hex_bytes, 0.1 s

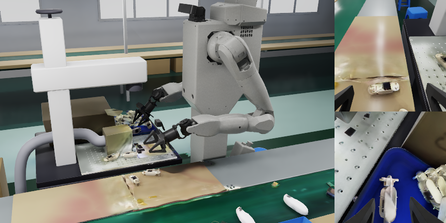R -184 800 2001, -62 72 -31, -70 -33 64, 42. L -90 734 1525, -88 36 -31, -33 1 94, 89. Camera 870, 0 34 94, 100 0 0

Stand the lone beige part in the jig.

7C27FD83B7EF7EE817851800800800800800800028
